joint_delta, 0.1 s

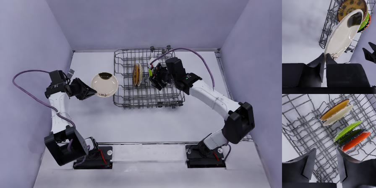R joints 34 86 72 -22 -12 -23, 342 -35 211, 52 63 -58, 83 -52 19, 50. L joints 23 71 61 -50 39 -25, 283 297 194, 59 -44 -68, 35 -61 71, 6. Camera -174 53 953, 50 -1 -87, -2 -100 0

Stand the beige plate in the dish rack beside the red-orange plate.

R612480515489626359501 L410615569471531463494
